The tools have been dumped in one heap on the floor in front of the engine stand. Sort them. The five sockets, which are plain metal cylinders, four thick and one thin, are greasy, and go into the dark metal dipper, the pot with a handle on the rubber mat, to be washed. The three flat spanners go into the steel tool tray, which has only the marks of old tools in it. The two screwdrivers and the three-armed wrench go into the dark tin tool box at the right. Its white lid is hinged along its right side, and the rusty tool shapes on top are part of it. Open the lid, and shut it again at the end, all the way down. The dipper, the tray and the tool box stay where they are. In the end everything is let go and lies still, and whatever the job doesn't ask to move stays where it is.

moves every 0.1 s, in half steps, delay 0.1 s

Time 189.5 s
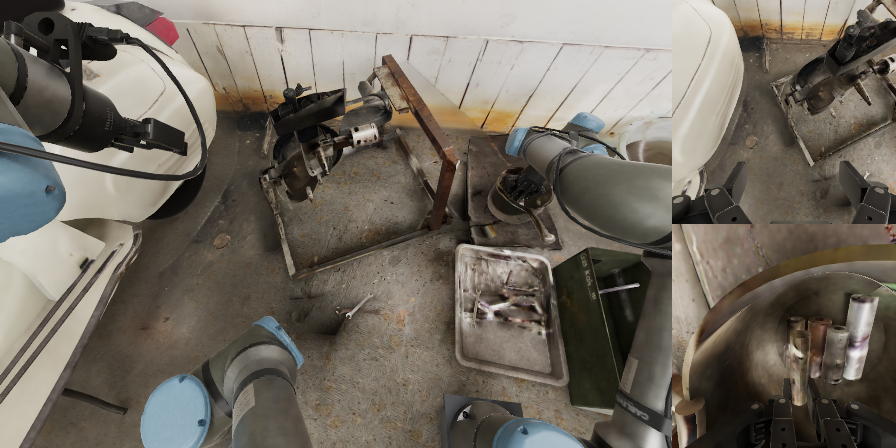C560 R641717394473595484591520464018 L423582336504587549599501490088

R498514500
R500508500500500502514
R500506500500500502514
R500502500500500502514
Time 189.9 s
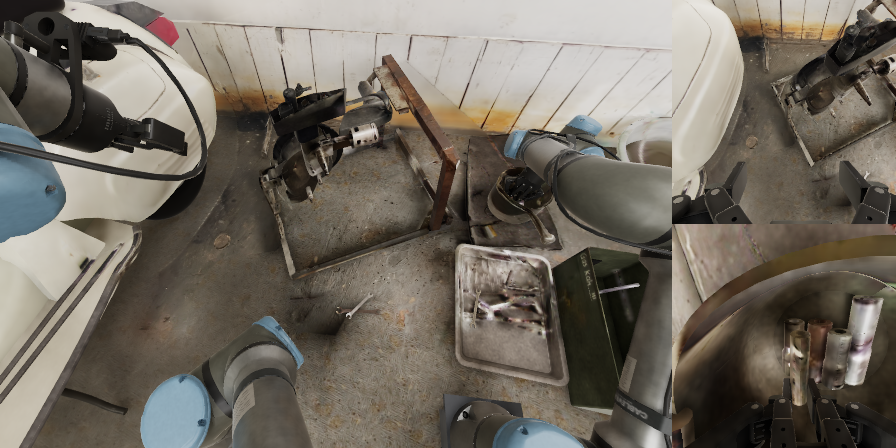C560 R641719394473595484591520464022 L423582336504587549599501490088

R500500500500500500505
R500494500
R500488502
R500476502
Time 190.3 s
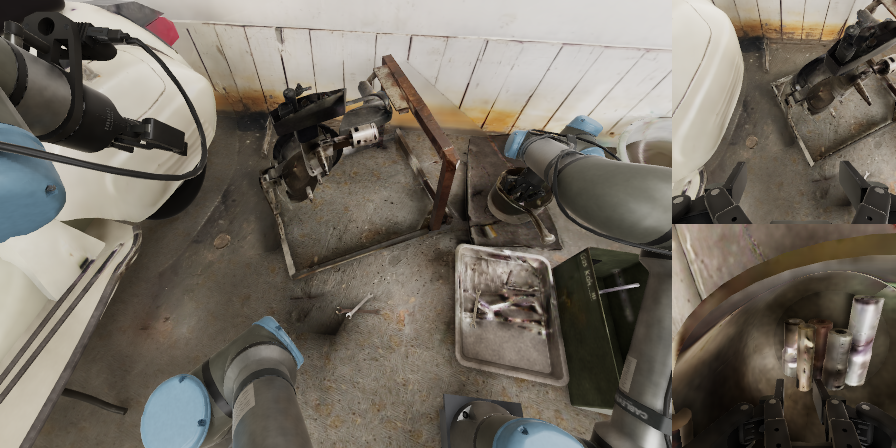C560 R641719394472595484591521464032 L423582336504587549599501490088

R500468502
R500462502
R500464502
R500464502
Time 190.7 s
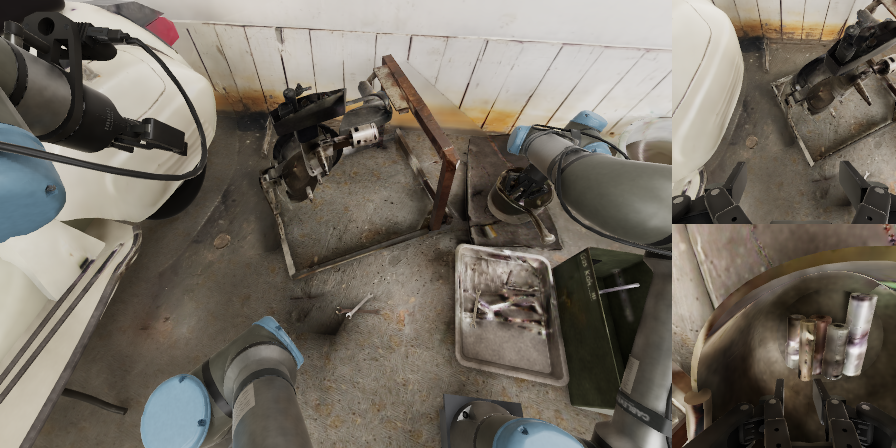C560 R641714394472595484591521464032 L423582336504587549599501490088

R500464502
R500462502
R500462502
R500462502
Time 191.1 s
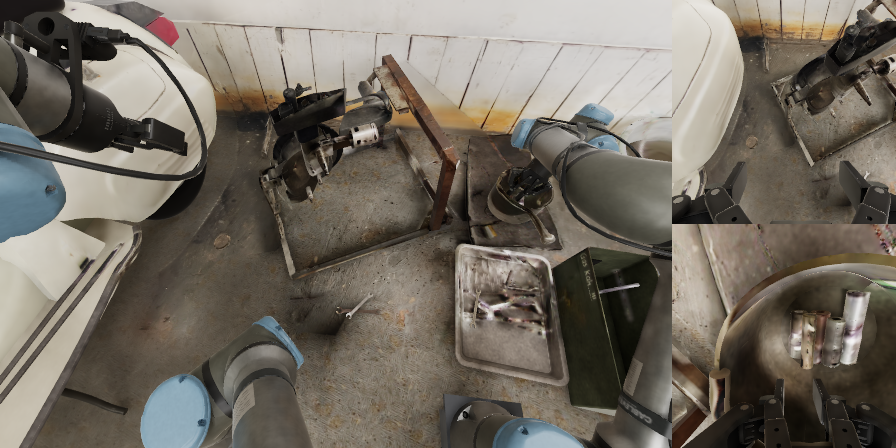C560 R641709394472595484591521464032 L423582336504587549599501490088

R500464502
R500464502
R500464502
R500462502
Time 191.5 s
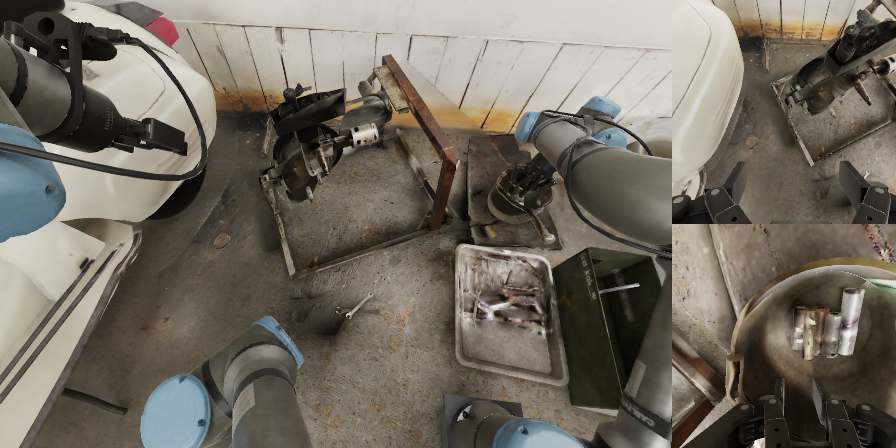C560 R641703394472595484591521464032 L423582336504587549599501490088

R500462502
R500462502
R500462502
R500462502
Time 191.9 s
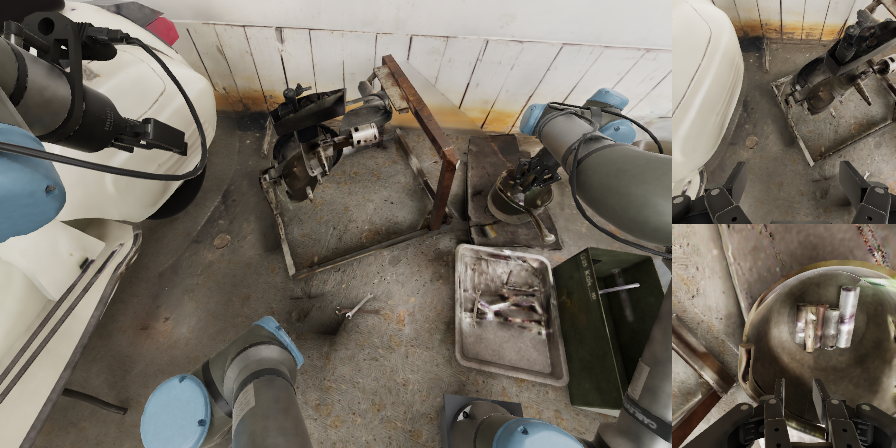C560 R641697394472595484591521464032 L423582336504587549599501490088

R500462502
R500474502
R501486504
R500496502
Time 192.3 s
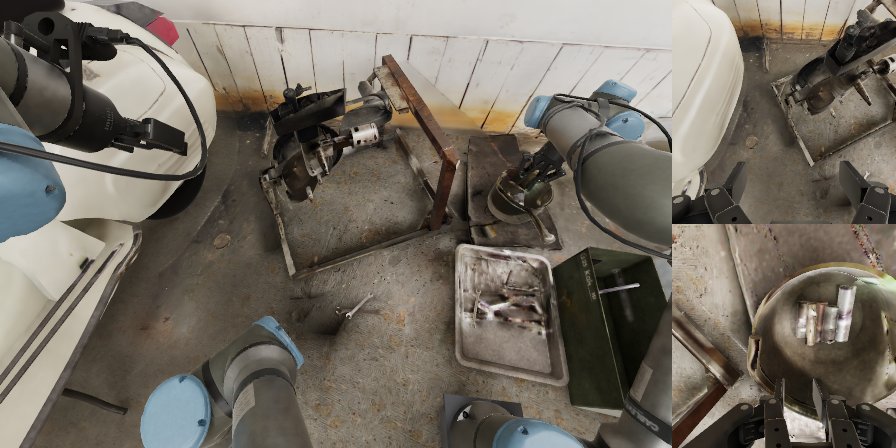C560 R641693394472595484591521464032 L423582336504587549599501490088

R500496502
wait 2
R496498499
R483498492500504498500
R462498485497508494500
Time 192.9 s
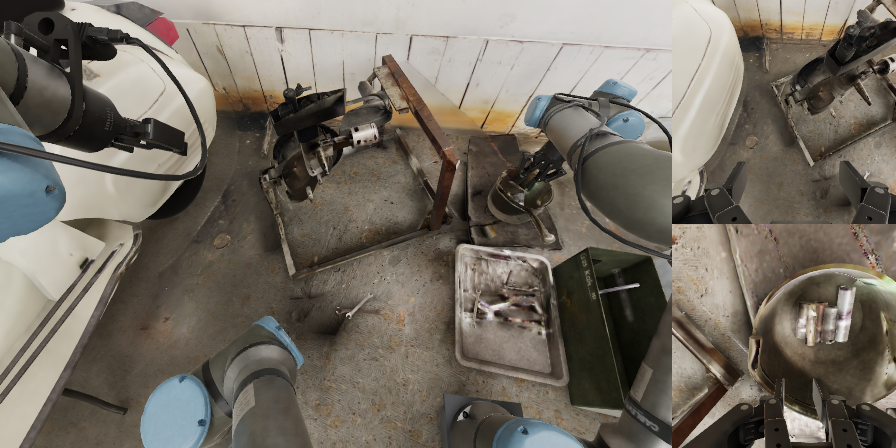C560 R641692394472595484591521464032 L423582336504587549599501490088

R440498474495514493500
R422498462495518491500
R408500446495522491500
R398500431494524489500
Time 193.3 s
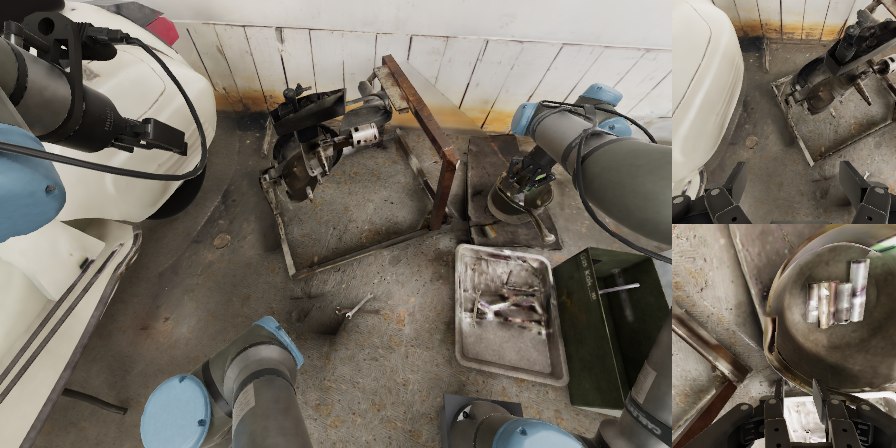C560 R630692389475596484588515455032 L423582336504587549599501490088

R393502414494526489500
R391504400494528487500
R394506385496528486500
R398508375496528486500
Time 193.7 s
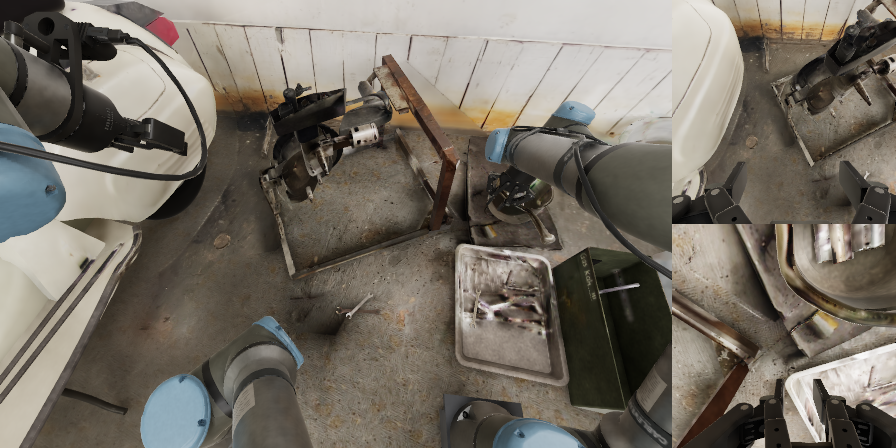C560 R611693372480597484580507441032 L423582336504587549599501490088

R407508365496528488500
R417510362496528488500
R431510364499528490500
R442512371499526490500
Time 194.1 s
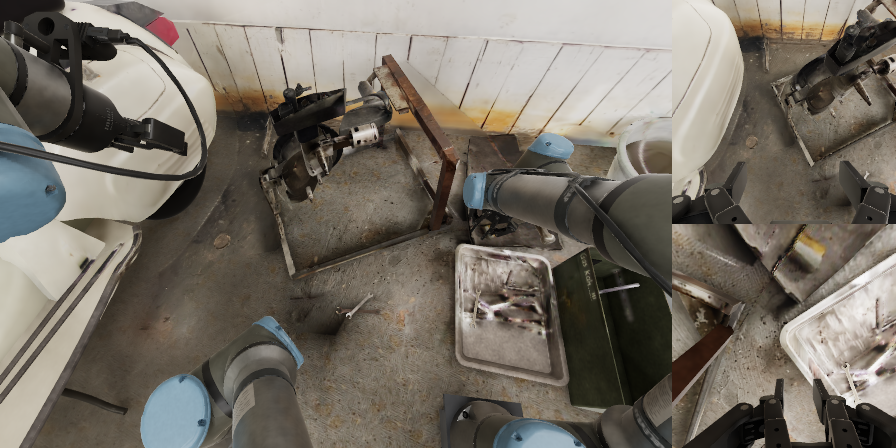C560 R594695348485598485569500427032 L423582336504587549599501490088

R456510383499522492500
R466510400499518494500
R478506424499512496500
R486504454500508498500
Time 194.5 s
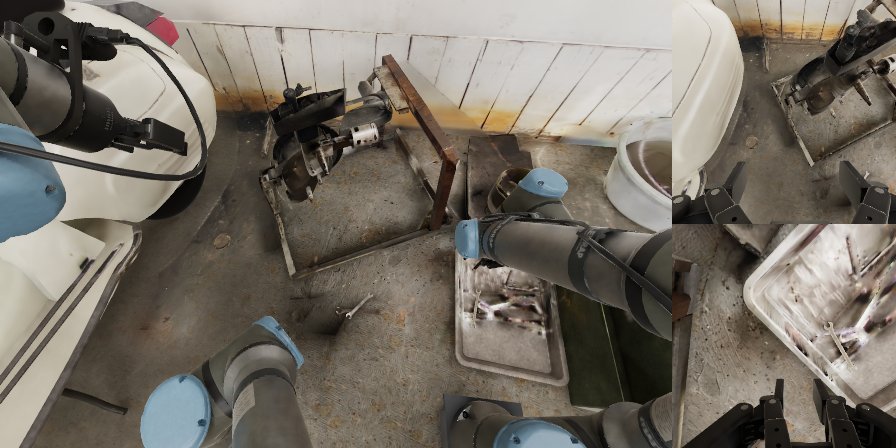C560 R587697328487598486558496419032 L423582336504587549599501490088

R493502481
R499500496
R500500500
hold
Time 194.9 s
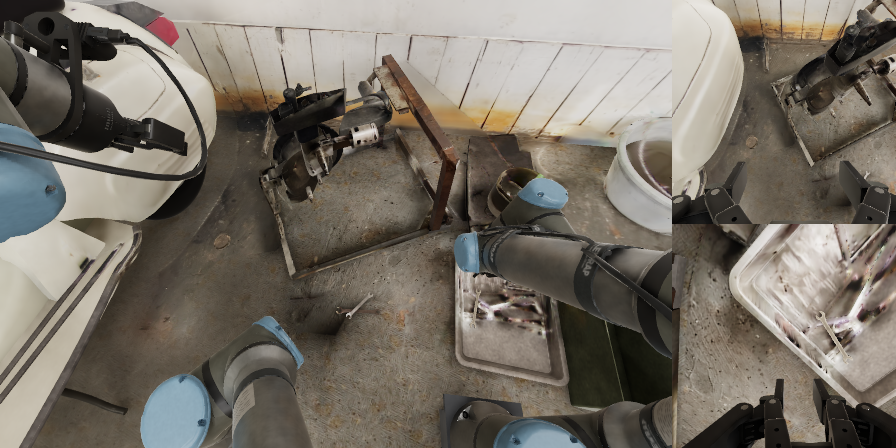C560 R586697324488598486556496417032 L423582336504587549599501490088

hold
R488504504
R455512512501496496500
R408526521501494494500
R362538521501490492500
R328548513501490492500
R304554498503486492500
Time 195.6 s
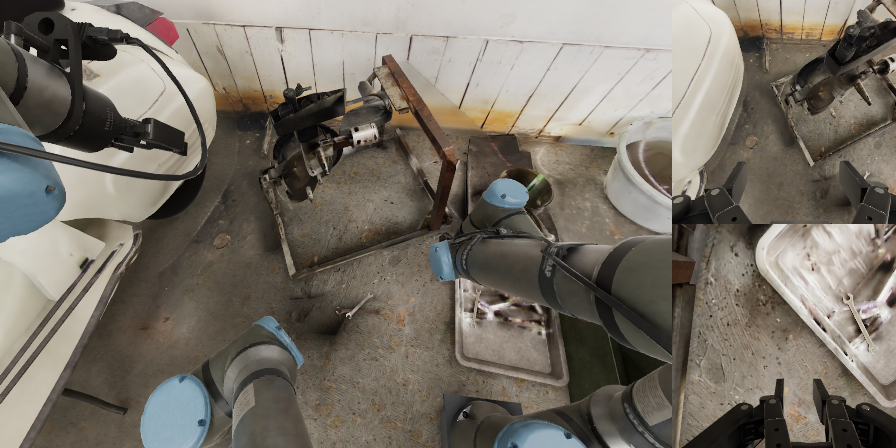C560 R568701327492599487559494420032 L423582336504587549599501490088

R293556478505486491500
R297554459507486493500
R313550443507488493500
R340544437505490495500
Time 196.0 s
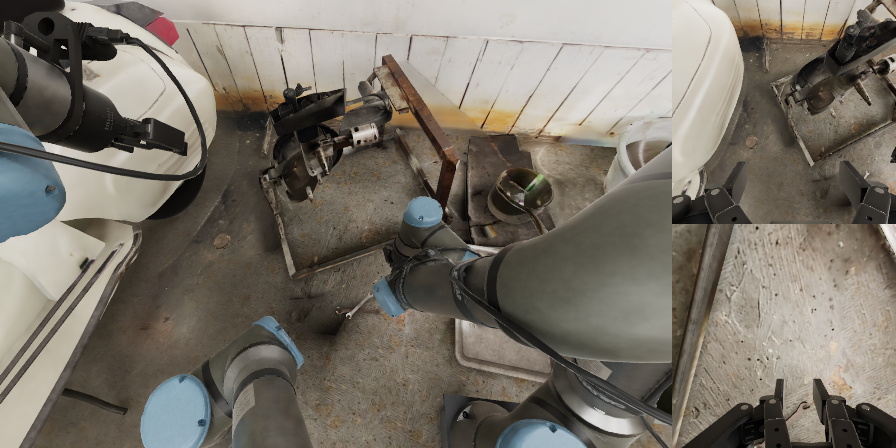C560 R532711323497599490566494425032 L423582336504587549599501490088

R377534440504492497500
R426522458
R469510480
R493504495
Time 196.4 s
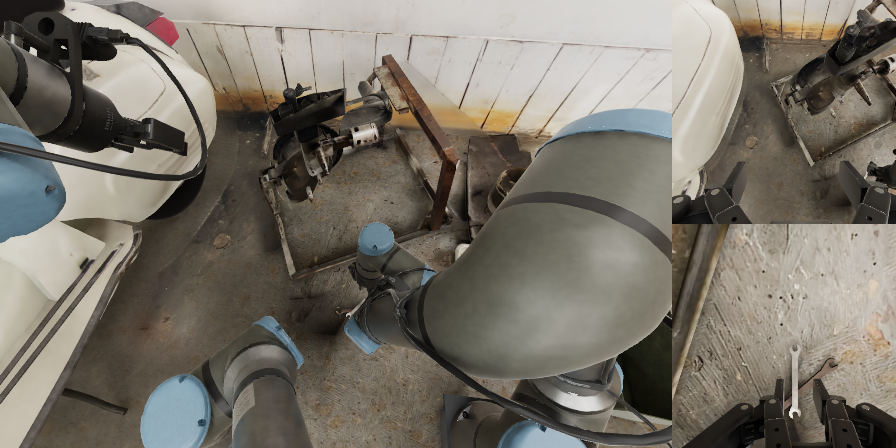C560 R511716314499600492569495428032 L423582336504587549599501490088

hold
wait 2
R500512498
R500522498
R500530498
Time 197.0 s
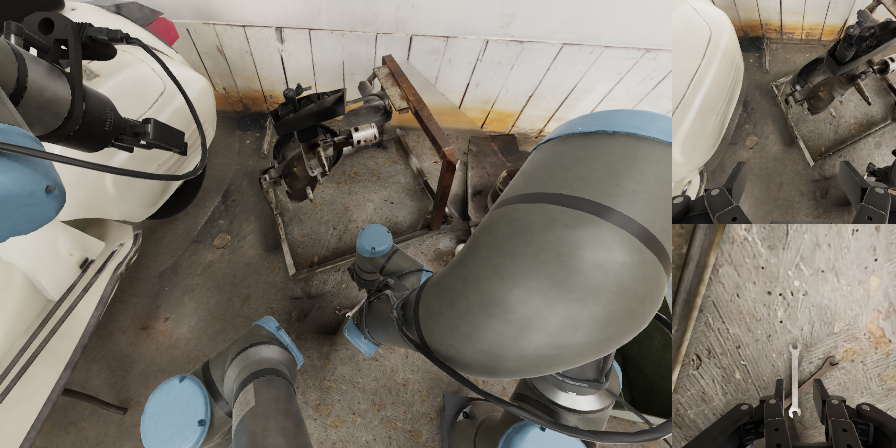C560 R511717314499600492569495428032 L423582336504587549599501490088

R500530498
R500520498
R500518498
R500518500
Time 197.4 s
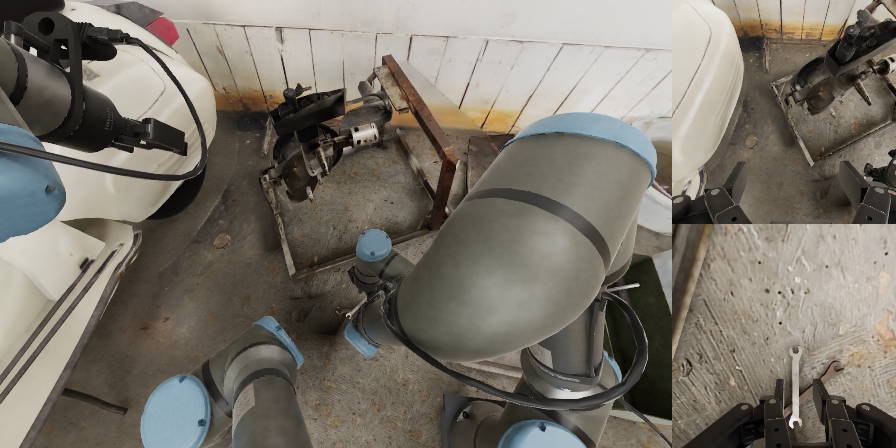C560 R511722313499600492569495428032 L423582336504587549599501490088

R500520498
R500518500
R500516498
R500516500
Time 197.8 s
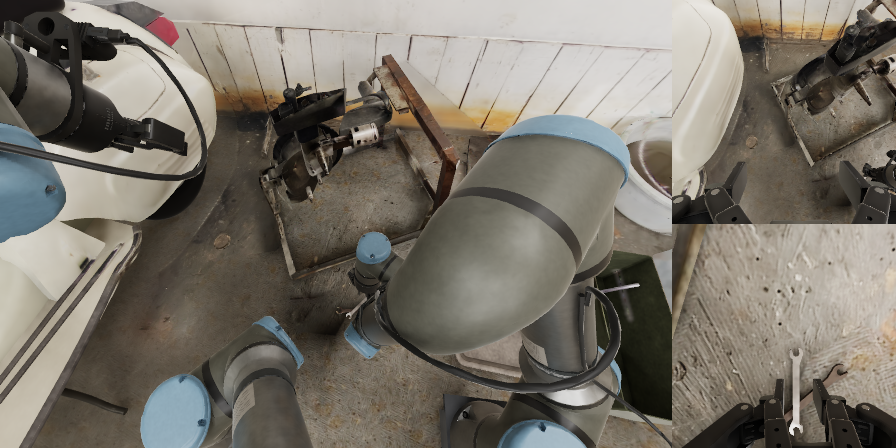C560 R511725313499600492569495428032 L423582336504587549599501490088

R500514500
R500512500
R498512500
R498510500
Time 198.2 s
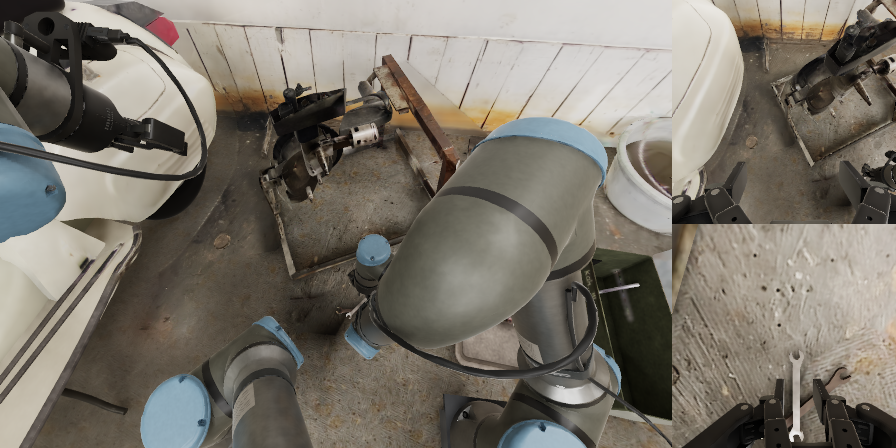C560 R511728313499600492569495428032 L423582336504587549599501490088

R498510500
R500510498
R500510498
R500506500
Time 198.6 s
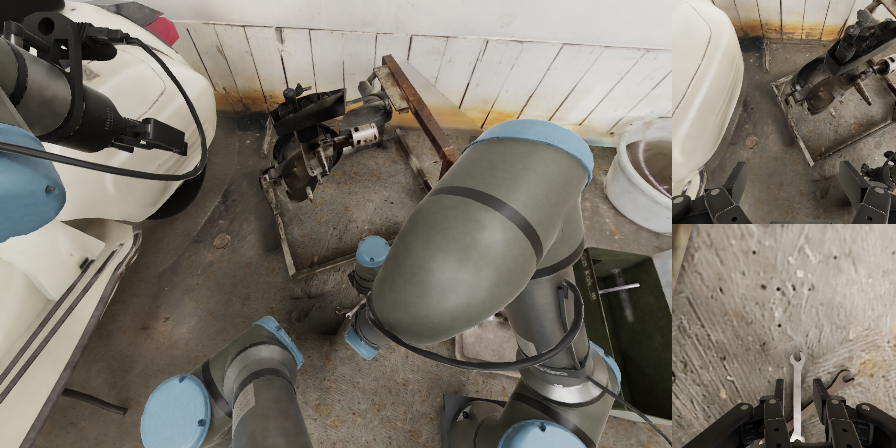C560 R511729313499600492569495428032 L423582336504587549599501490088

R500506500
R500506500
R500506500
R500506500
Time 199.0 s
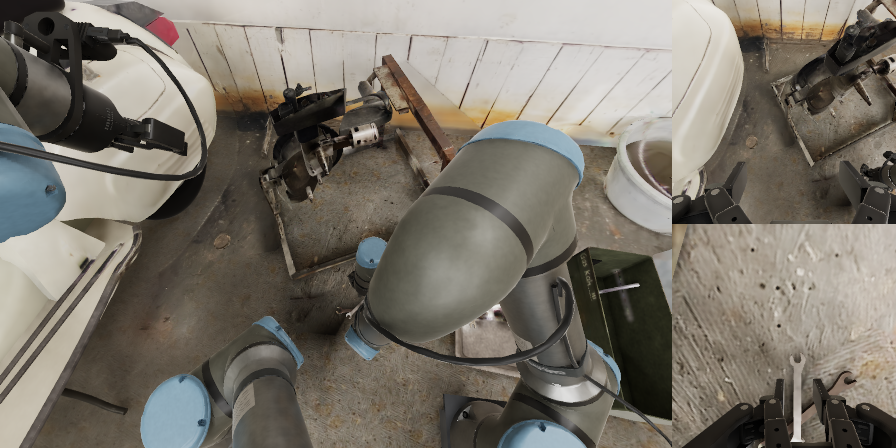C560 R511730313499600492569495428032 L423582336504587549599501490088

R500506500
R498506500
R498504500
R498506500
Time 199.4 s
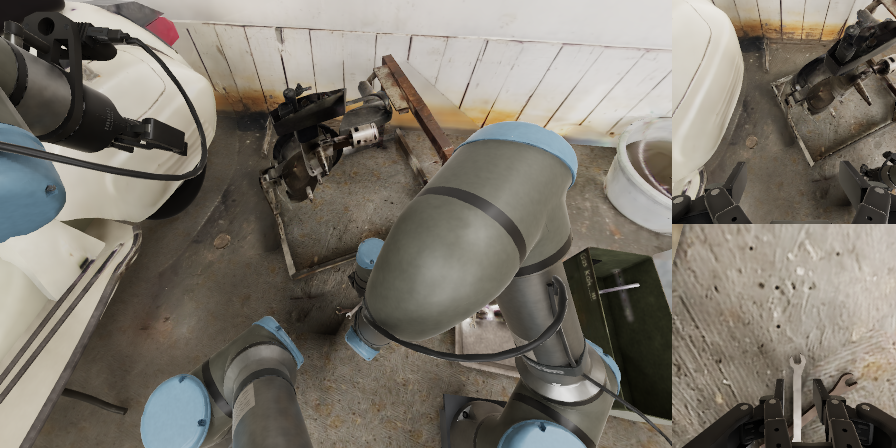C560 R511731313499600492569495428032 L423582336504587549599501490088

R500506500
R500506500
R500504500
hold
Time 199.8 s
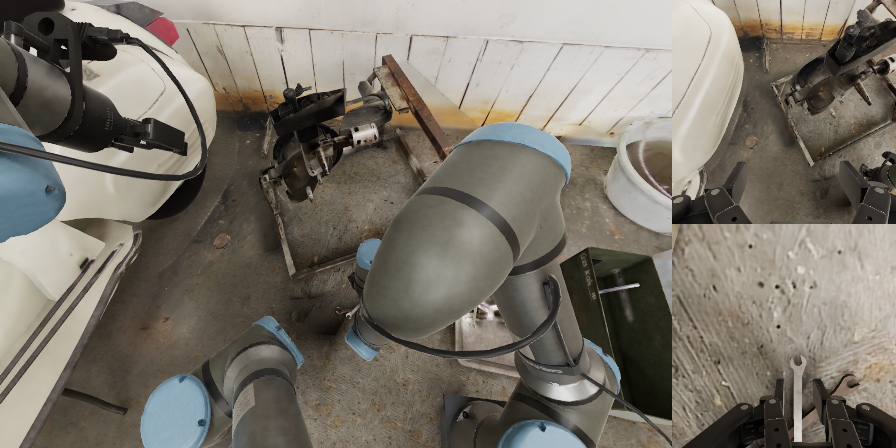C560 R511732313499600492569495428032 L423582336504587549599501490088

hold
hold
hold
R498500500500500500469
R498500500500500500469
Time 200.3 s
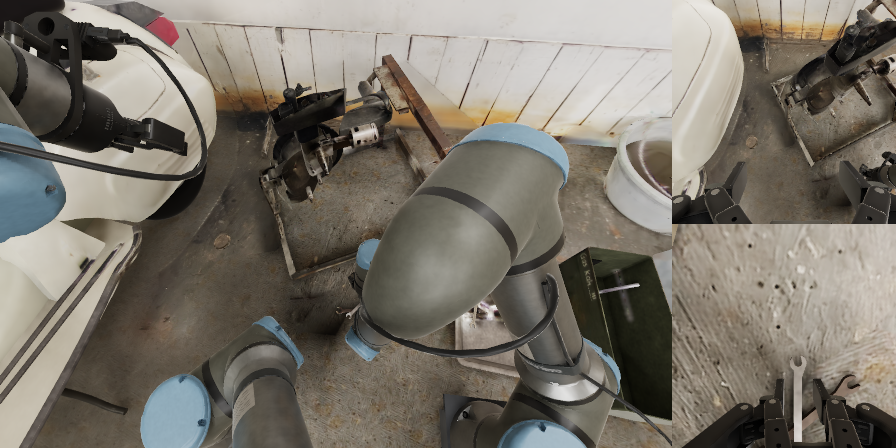C560 R511733313499600492569495428030 L423582336504587549599501490088

R500500500500500500471
R502500500500500500487
R502500500500500500487
R500498500500500500487
R500490500
R500484500
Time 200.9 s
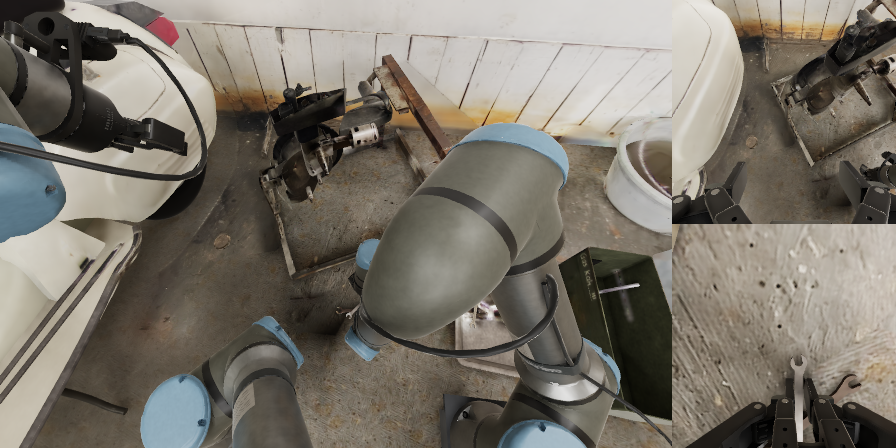C560 R511732313499600492569495428014 L423582336504587549599501490088

R500474500
R500470502
R500466502
R500466502
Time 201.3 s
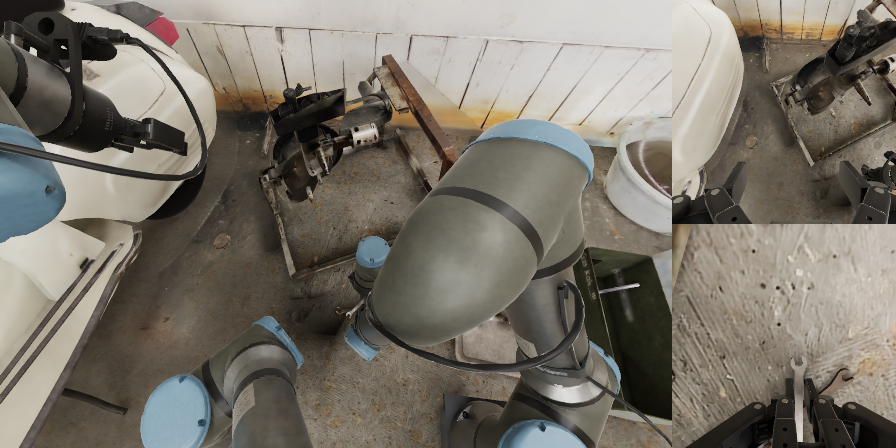C560 R511728313499600492569495428014 L423582336504587549599501490088

R500466500
R500466500
R500466500
R500466500
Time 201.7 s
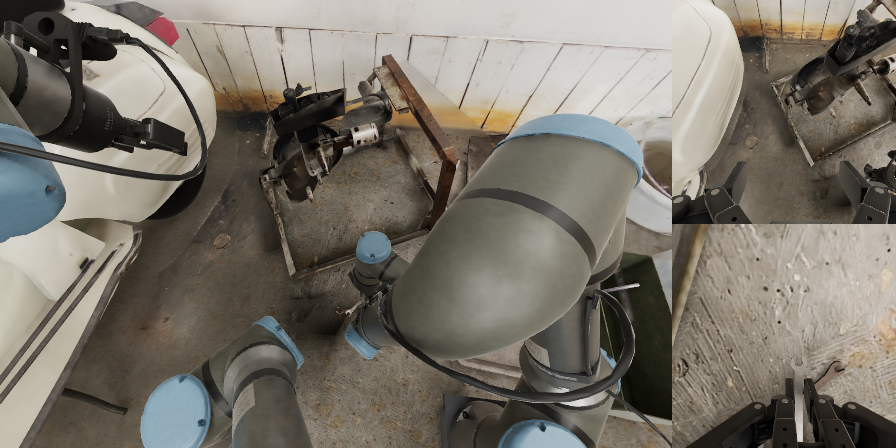C560 R511722313499600492569495428014 L423582336504587549599501490088

R500478500
R500490500
hold
hold
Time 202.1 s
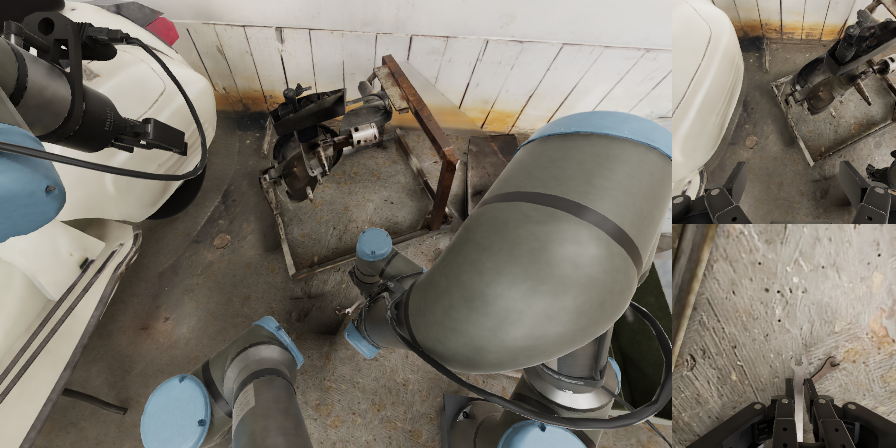C560 R511719313499600492569495428014 L423582336504587549599501490088

R511500505
R540502513502506500490
R586506525502512500490
R633510530502520500490
R671512527502524502490
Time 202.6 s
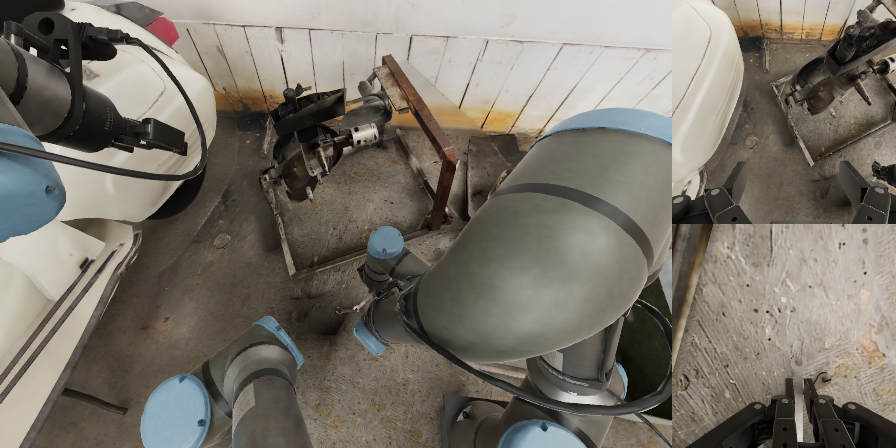C560 R520720315499600493565495424014 L423582336504587549599501490088

R701512511502530502490
R719512490502532502490
R726510467502534500490
R722508442504534499490
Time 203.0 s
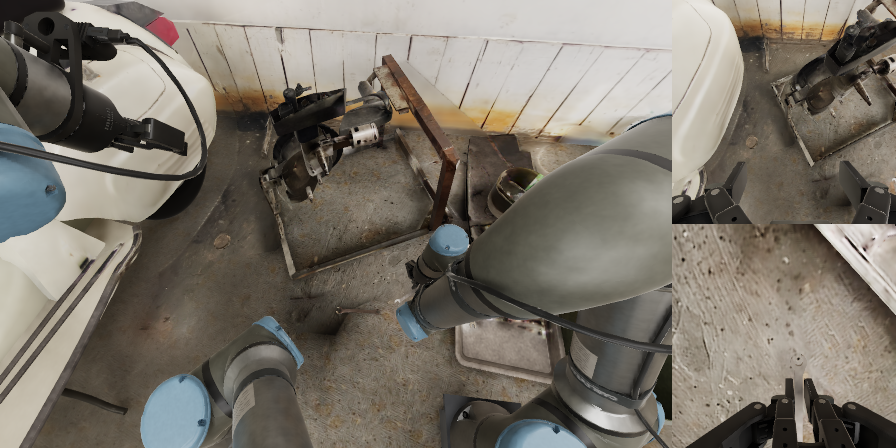C560 R556722317497600495551497414014 L423582336504587549599501490088

R709504419504536499490
R686502400504534499490
R659500392502532500490
R629498392502528500490
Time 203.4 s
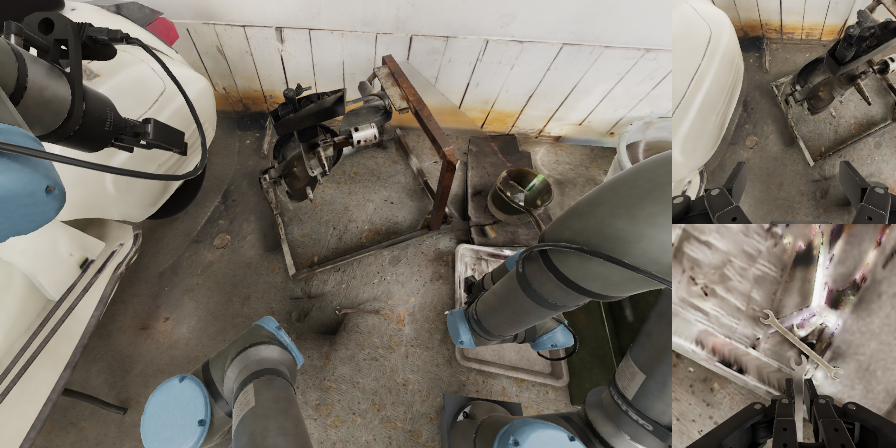C560 R593722302497600498531499405014 L423582336504587549599501490088

R600496404502524500490
R568496422502518500490
R540498450500512500490
R517500477
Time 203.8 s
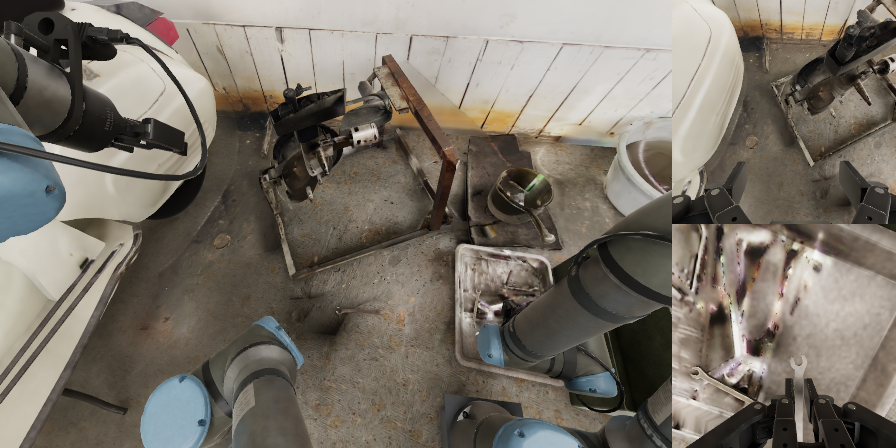C560 R610722286497600499517500401014 L423582336504587549599501490088

R503500495
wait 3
R500508500
R500518500
R500526500
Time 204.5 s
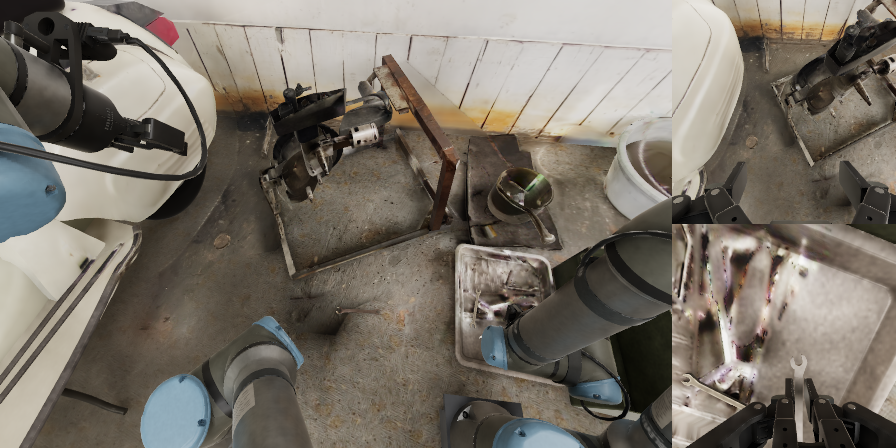C560 R611722284496600499515500401014 L423582336504587549599501490088

R500528502
R500526502
R500526502
R500520502
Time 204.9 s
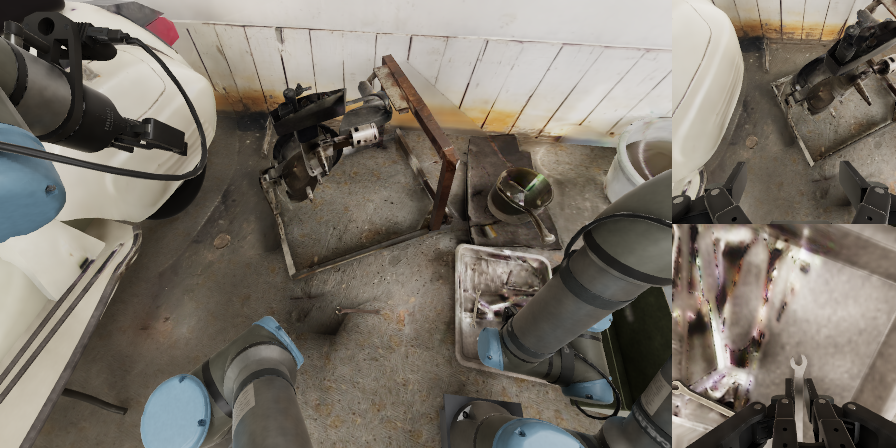C560 R611727284496600499515500401014 L423582336504587549599501490088

R500518502
R500512502
R500512500
R500506502500500500518
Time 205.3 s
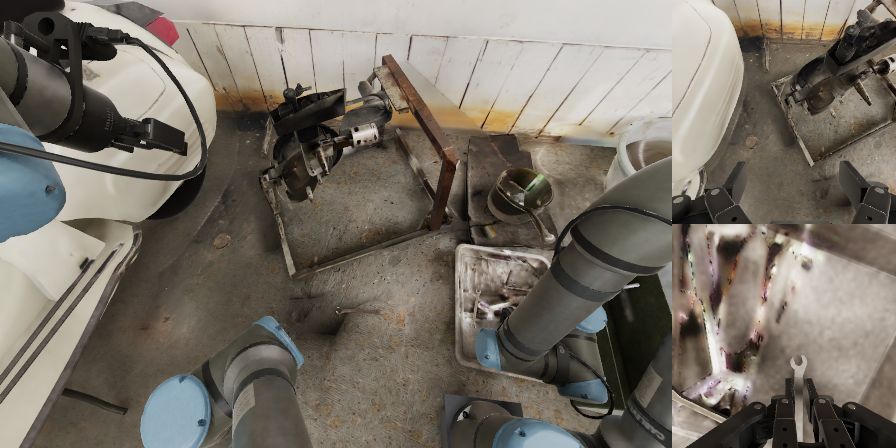C560 R611730284496600499515500401014 L423582336504587549599501490088

R500504502500500500518
R500500502502500500518
R500500502502500500507
R500494500
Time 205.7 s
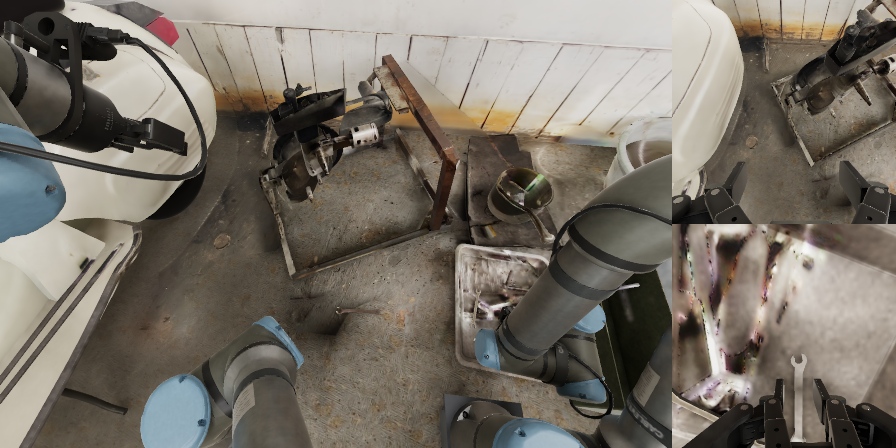C560 R611731284497600500515500401032 L423582336504587549599501490088

R500488500
R500476502
R500470500
R500466500500500500507
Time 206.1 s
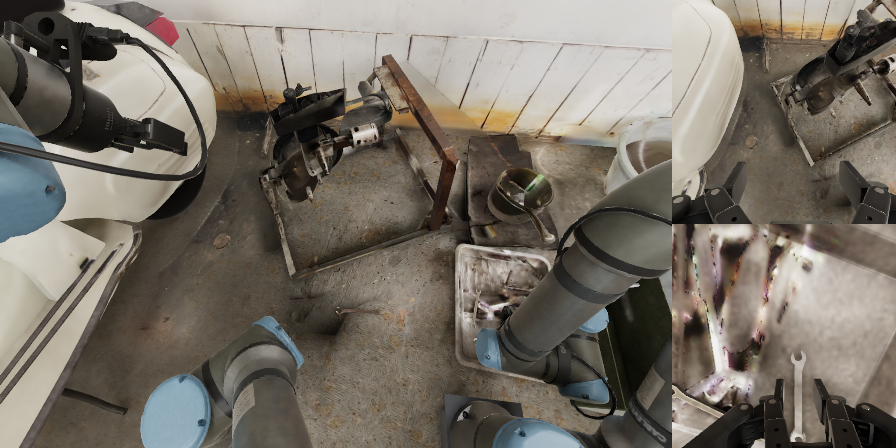C560 R611728284496600500515500401032 L423582336504587549599501490088

R500468500500500500507
R500480500500500500506
R500490500
hold
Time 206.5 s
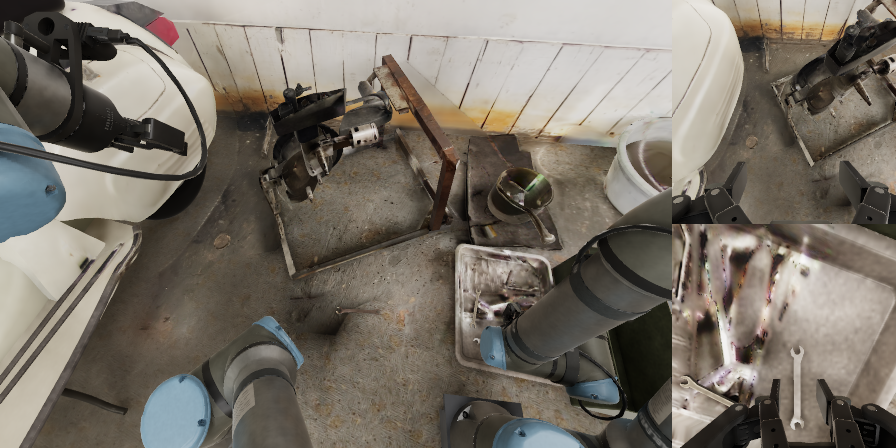C560 R611723284496600499515500401038 L423582336504587549599501490088

hold
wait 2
R498500502500496500500
R493500509500488498500
R483500521500478498500
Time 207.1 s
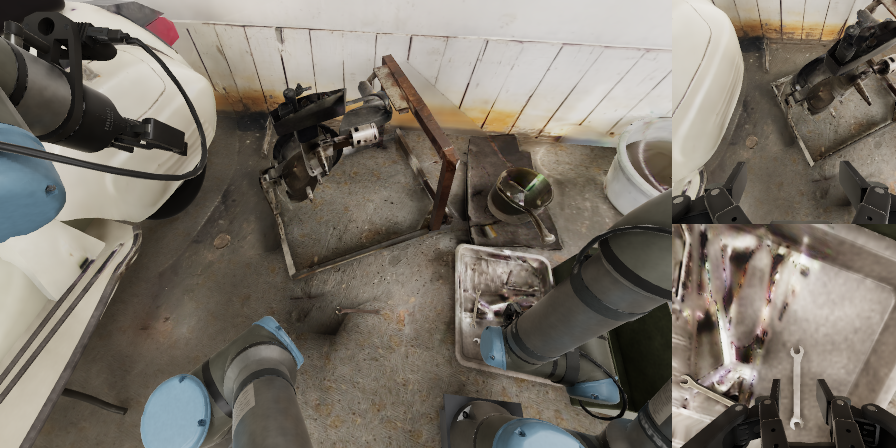C560 R611723284496600499517500401038 L423582336504587549599501490088

R472500534502466498500
R462500546502454500500
R451500553502442500500
R440500561502432500500
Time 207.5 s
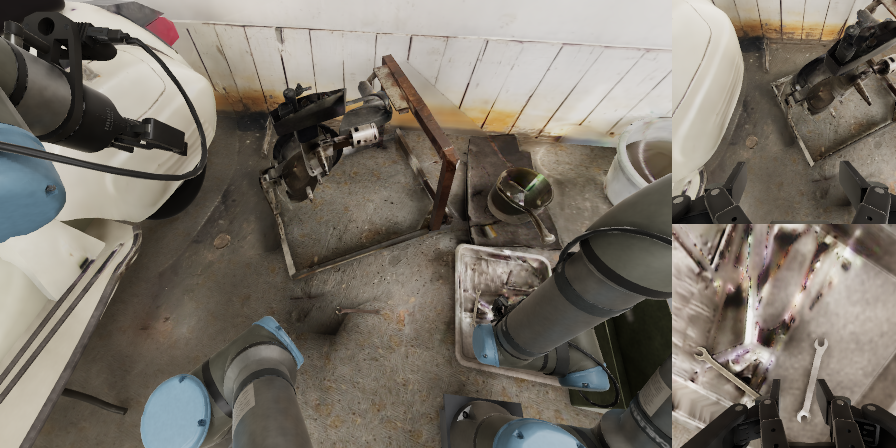C560 R606723290498600499538500408038 L423582336504587549599501490088

R426500565502424500500
R416498566502416498500
R404496564502410498500
R391496561502406500500
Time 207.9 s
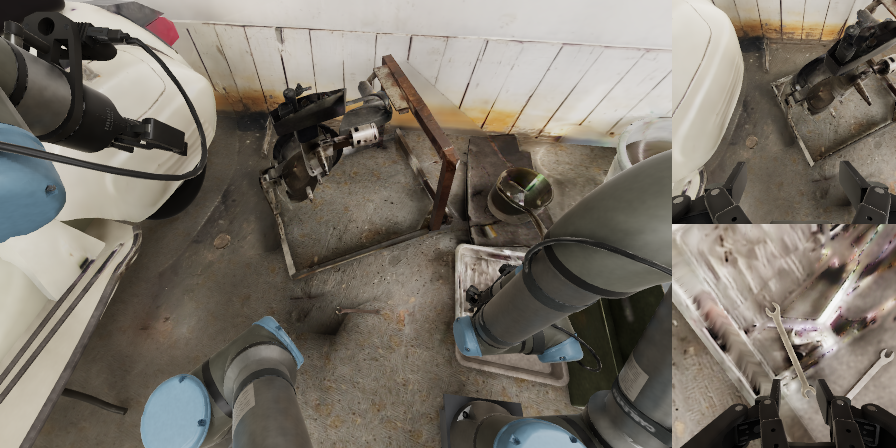C560 R592723301499600499577500436038 L423582336504587549599501490088

R381496557502402500500
R372494552502400500500
R364492541502398500500
R359490531502398500500
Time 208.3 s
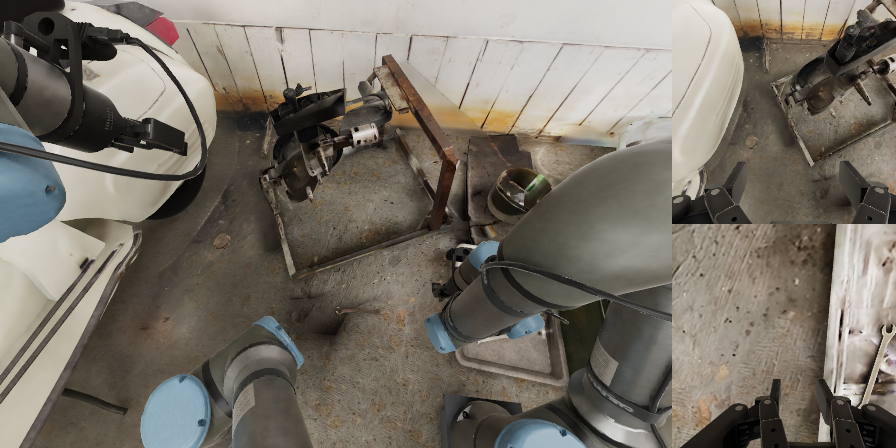C560 R571722311499600499600501493038 L423582336504587549599501490088

R357490519502398500500
R356490511502398500500
R359490501500402500500
R361488491500406500500
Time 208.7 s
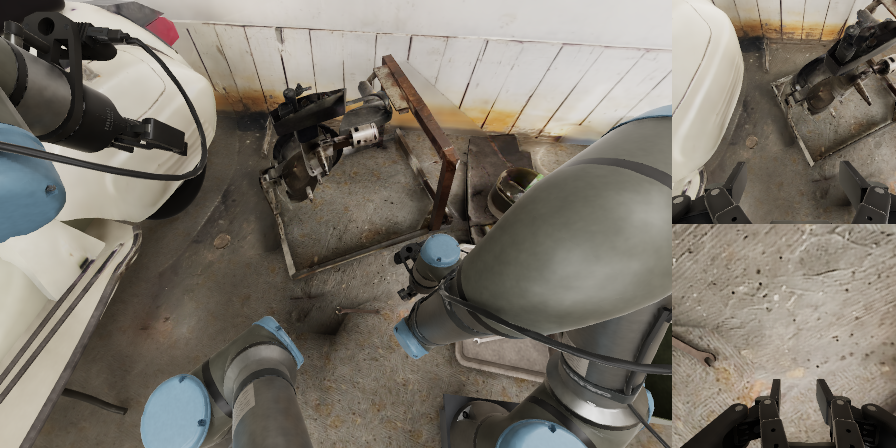C560 R545721314500600500584500554038 L423582336504587549599501490088

R370488481500412500500
R379488474502418500500
R391490470502426500500
R403490469500434500500
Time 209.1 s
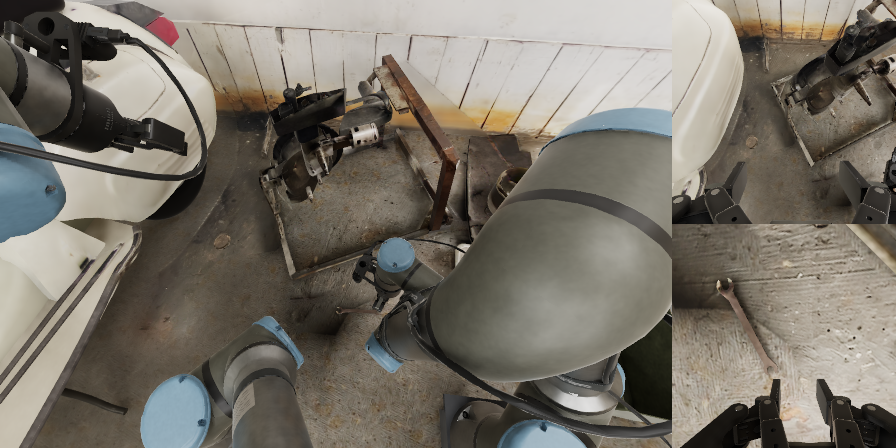C560 R522719310500600500544500590038 L423582336504587549599501490088

R417490471500444500500
R434492475500456500500
R451494480500468500500
R470496488500480500500
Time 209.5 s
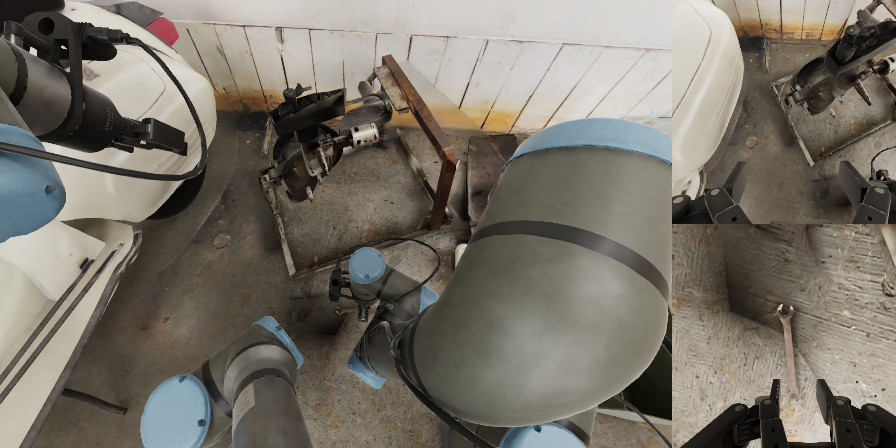C560 R508717305500600500512500599038 L423582336504587549599501490088

R485496496500490500500
R496498499
hold
hold
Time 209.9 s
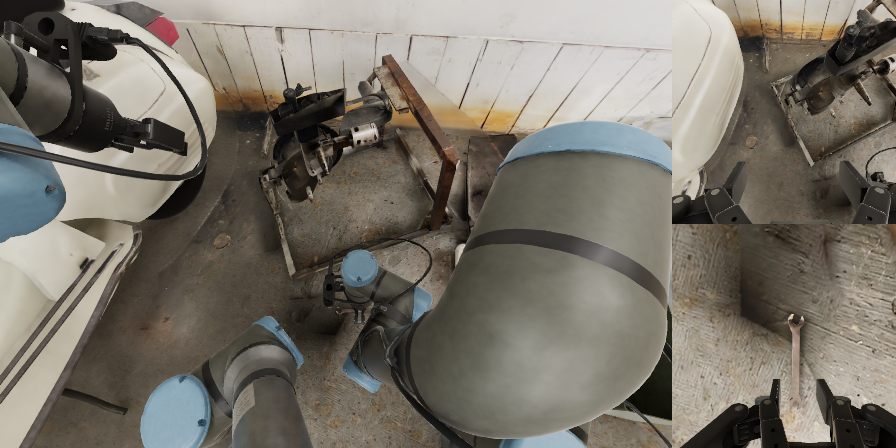C560 R506717304500600500505500600038 L423582336504587549599501490088

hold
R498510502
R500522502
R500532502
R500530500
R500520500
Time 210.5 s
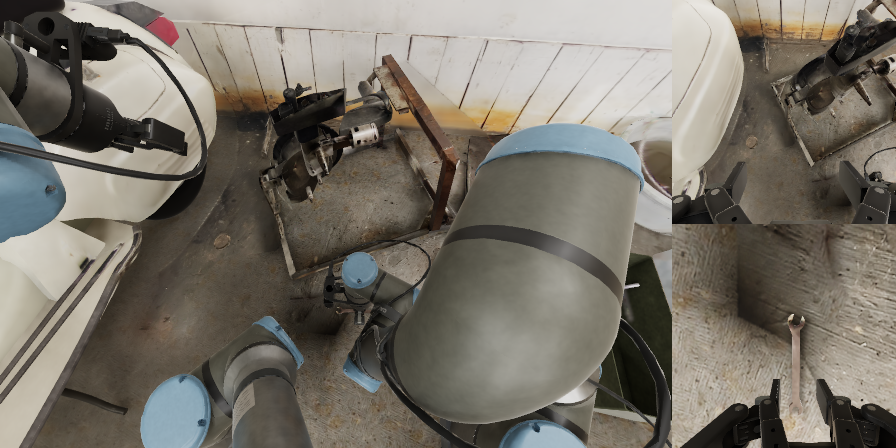C560 R506721304500600500505500600038 L423582336504587549599501490088

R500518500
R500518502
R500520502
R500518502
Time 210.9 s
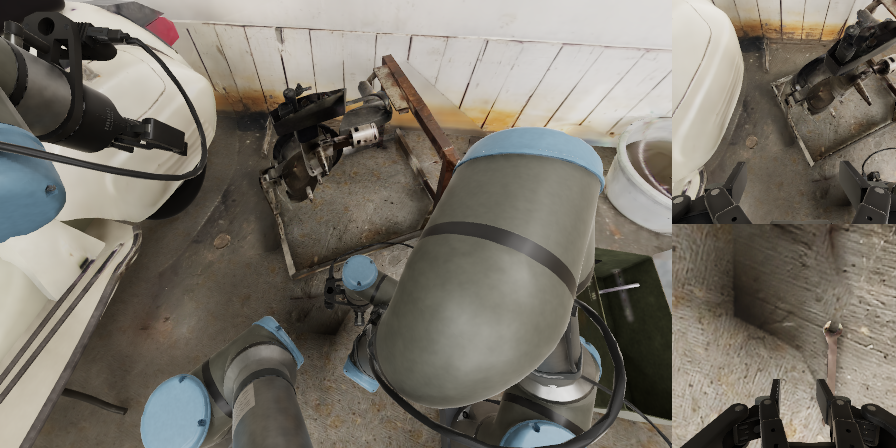C560 R506724304500600500505500600038 L423582336504587549599501490088

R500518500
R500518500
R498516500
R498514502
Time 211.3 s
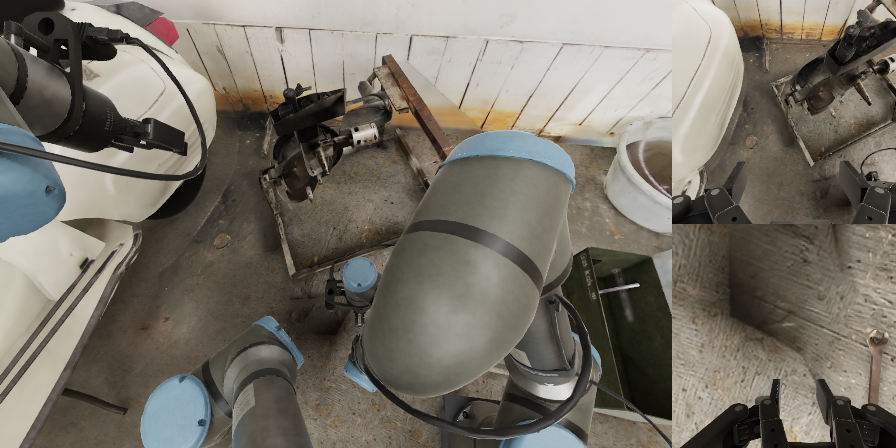C560 R506727304500600500505500600038 L423582336504587549599501490088

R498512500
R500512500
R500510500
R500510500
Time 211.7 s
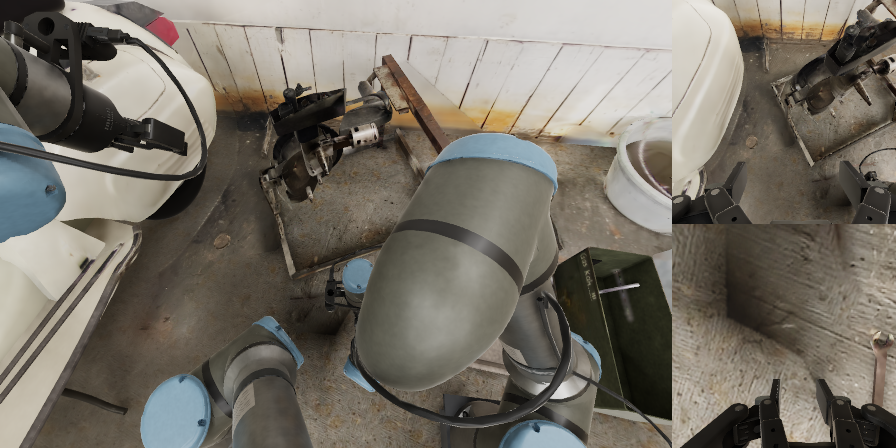C560 R506729304500600500505500600038 L423582336504587549599501490088

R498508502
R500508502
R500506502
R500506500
